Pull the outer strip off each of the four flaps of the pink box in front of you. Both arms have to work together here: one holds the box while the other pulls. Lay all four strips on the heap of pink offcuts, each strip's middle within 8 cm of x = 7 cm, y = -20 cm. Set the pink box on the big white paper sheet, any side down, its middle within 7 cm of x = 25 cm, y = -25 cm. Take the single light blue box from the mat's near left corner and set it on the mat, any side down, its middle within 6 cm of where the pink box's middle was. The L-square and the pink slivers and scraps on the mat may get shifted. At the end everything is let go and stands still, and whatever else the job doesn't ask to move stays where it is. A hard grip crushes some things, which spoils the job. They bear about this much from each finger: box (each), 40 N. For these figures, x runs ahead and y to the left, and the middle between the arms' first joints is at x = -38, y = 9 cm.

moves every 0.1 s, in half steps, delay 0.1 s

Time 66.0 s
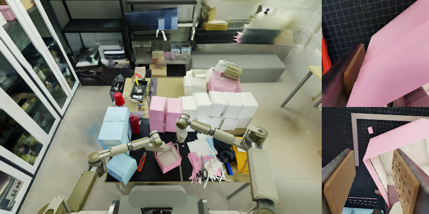C550 R530777402490599503512504401034 L489810389501600499599498486016

R465478502497482501500
R488492501
hold
hold
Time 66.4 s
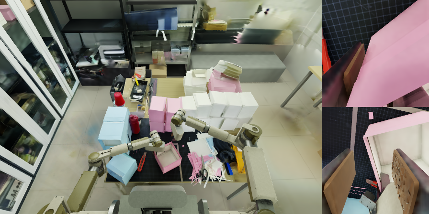C550 R523773402489599500524502403034 L489810389501600499599498486016

R493512501497496501500
R475540501495488506500
R454572498492480512500
R441596492491474513500
R438600484493474514500
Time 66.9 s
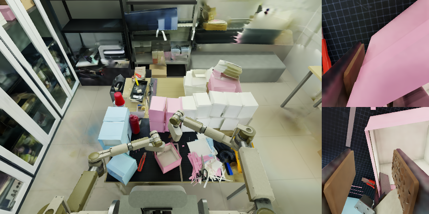C550 R517783403484599494535500406034 L489810389501600499599498486016

R448588482494480512500
R469558486494488508500
R486524493498496504500
R496504498
